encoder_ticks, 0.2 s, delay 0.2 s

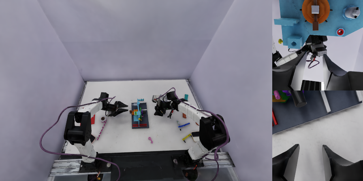R joints 13 98 63 -28 -40 -44, 336 -130 95, 19 71 -67, 94 -33 -9, 42. L joints -7 108 68 -38 60 -105, 343 104 147, 1 -87 -50, 100 1 -1, 32. Camera -55 41 878, 62 -2 -79, -4 -100 0
2201,3158,2759,1729,1592,1543,42,1972,3273,2823,1611,2730,852,32

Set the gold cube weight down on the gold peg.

2215,3016,2585,1906,1939,1924,47,1972,3273,2823,1611,2730,852,32
